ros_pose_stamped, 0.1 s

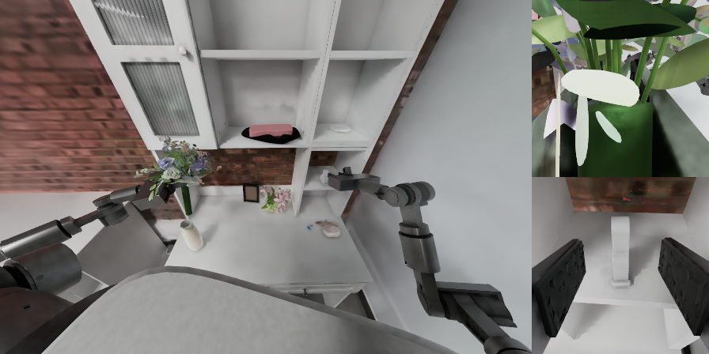R 713 -172 368, 85 32 -42, 35 -94 0, 47. L 417 380 465, 45 -88 14, -89 -46 0, 16. Base. Head 14 37. Camera 54 14 803, 77 20 -60, 25 -97 0
right_pose: {position: {x: 0.7134, y: -0.1723, z: 0.3676}, orientation: {x: -0.829, y: -0.151, z: -0.530, w: 0.096}}
right_gripper: {position: 0.0471}
left_pose: {position: {x: 0.4166, y: 0.3801, z: 0.4650}, orientation: {x: 0.561, y: -0.340, z: 0.644, w: 0.394}}
left_gripper: {position: 0.0163}
base: {forward: 0.0000, left: 0.0000, turn_left: 0.000}
head: {pan: 0.250, tilt: 0.649}

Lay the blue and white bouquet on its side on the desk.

right_pose: {position: {x: 0.7133, y: -0.1722, z: 0.3677}, orientation: {x: -0.829, y: -0.151, z: -0.531, w: 0.096}}
right_gripper: {position: 0.0469}
left_pose: {position: {x: 0.4166, y: 0.3791, z: 0.4615}, orientation: {x: 0.562, y: -0.339, z: 0.642, w: 0.395}}
left_gripper: {position: 0.0010}
